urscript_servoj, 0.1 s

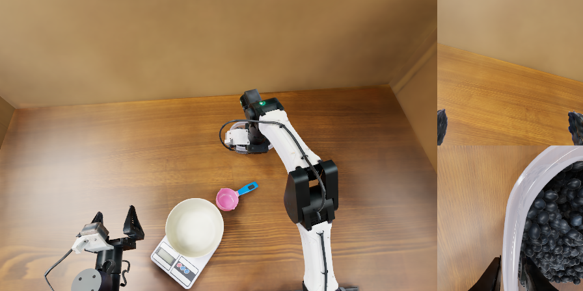R joints 13 135 121 -71 3 -75, 469 -146 80, 8 -2 -100, 100 -3 9, 12. L joints 4 2 2 -5 2 -14, 246 258 195, 100 3 -8, 5 -97 25, 88. Camera 71 -4 865, 47 -2 -88, -7 -100 -1
servoj([0.2348, 2.3640, 2.1042, -1.2334, 0.0481, -1.3089]) # right
rq_move(219) # right
servoj([0.0649, 0.0369, 0.0310, -0.0791, 0.0329, -0.2433]) # left
rq_move(0) # left

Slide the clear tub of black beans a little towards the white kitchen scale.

servoj([0.2538, 2.2591, 1.9623, -1.1813, 0.0476, -1.2873]) # right
rq_move(255) # right
